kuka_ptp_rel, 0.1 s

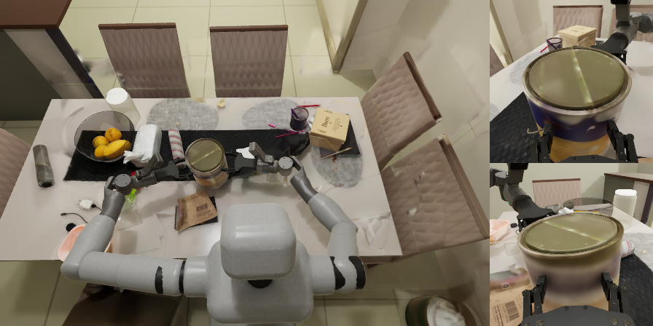R joints 38 21 -49 -73 36 1 45, 482 105 199, 17 98 -8, 98 -17 1, 71. L joints -35 76 56 -81 -69 -14 -58, 459 267 198, 42 -88 -24, -90 -43 -1, 71. Camera -87 35 1220, 48 -1 -88, -2 -100 0

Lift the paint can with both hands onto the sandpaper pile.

R: PTP_REL {A1 -0.57, A2 0.26, A3 -0.11, A4 -1.15, A5 -0.02, A6 0.49, A7 -0.57}
R: GRIP(66.4)
L: PTP_REL {A1 0.67, A2 1.08, A3 0.17, A4 -0.76, A5 -0.60, A6 -0.55, A7 0.08}
L: GRIP(66.0)
